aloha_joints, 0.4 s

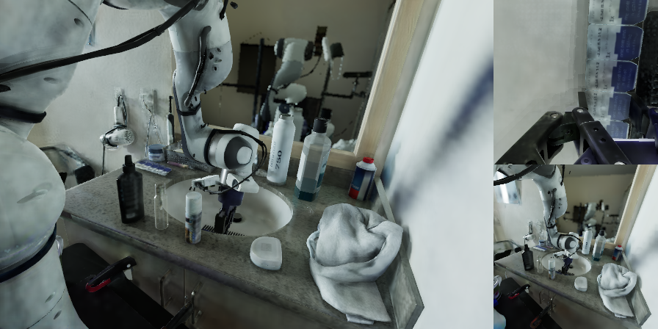R joints -1 28 0 -130 -3 139 73, 444 -14 -100, -31 -2 -95, 91 29 -30, 44. Camera -43 -355 389, 81 46 -38, 53 -85 10
[-0.020, 0.487, -0.005, -2.266, -0.056, 2.434, 1.277, 0.50]

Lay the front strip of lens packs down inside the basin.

[-0.013, 0.522, -0.012, -2.230, -0.064, 2.434, 1.288, 0.05]
